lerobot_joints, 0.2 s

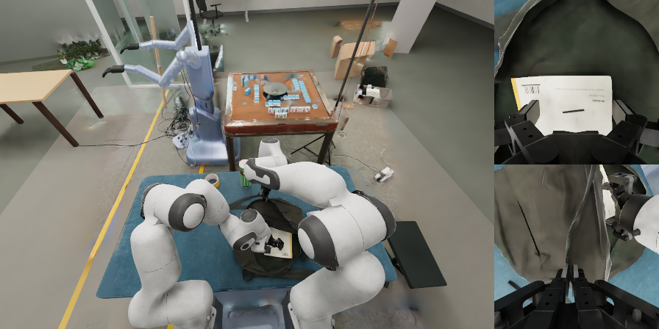R joints 15 0 2 -129 7 117 91, 440 -100 221, -24 5 -97, -80 56 22, 4. L joints 5 29 -45 -152 23 180 93, 255 -119 29, -11 -33 -94, 26 90 -35, 85. Camera -107 -6 1134, 65 -1 -76, -5 -100 -3
{"right_j1.pos": 14.7, "right_j2.pos": -0.1, "right_j3.pos": 1.5, "right_j4.pos": -129.2, "right_j5.pos": 7.4, "right_j6.pos": 116.6, "right_j7.pos": 91.2, "right_grip.pos": 5, "left_j1.pos": 5.2, "left_j2.pos": 28.7, "left_j3.pos": -44.7, "left_j4.pos": -152.4, "left_j5.pos": 23.3, "left_j6.pos": 179.7, "left_j7.pos": 93.0, "left_grip.pos": 100}

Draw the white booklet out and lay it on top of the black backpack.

{"right_j1.pos": 14.7, "right_j2.pos": -0.1, "right_j3.pos": 1.5, "right_j4.pos": -129.2, "right_j5.pos": 7.4, "right_j6.pos": 116.6, "right_j7.pos": 91.2, "right_grip.pos": 0, "left_j1.pos": 19.3, "left_j2.pos": 36.1, "left_j3.pos": -53.0, "left_j4.pos": -153.9, "left_j5.pos": 25.9, "left_j6.pos": 181.1, "left_j7.pos": 98.6, "left_grip.pos": 100}
